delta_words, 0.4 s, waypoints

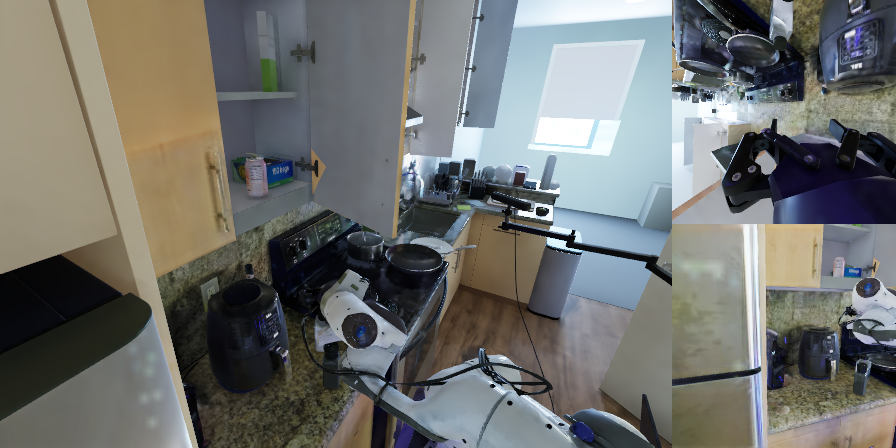R -40 546 798, -26 33 91, -96 2 -28, 88. Camera 986, 0 40 92, 100 0 0

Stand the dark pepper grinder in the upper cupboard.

R right 28 down 163 near 50 tipaway 2 cw 11 tipleft 2 close 1
